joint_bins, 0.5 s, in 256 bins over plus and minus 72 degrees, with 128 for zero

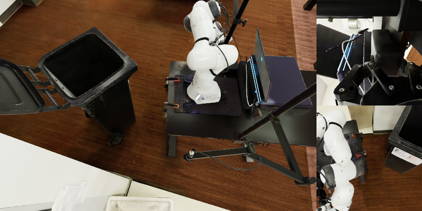R joints -75 81 -38 -83 -3 77 50, -252 -310 26, -24 97 -5, 2 -5 -100, 52. Camera 239 612 1058, 2 -44 -90, -100 -7 1

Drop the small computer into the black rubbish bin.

125 133 128 149 123 112 124 35
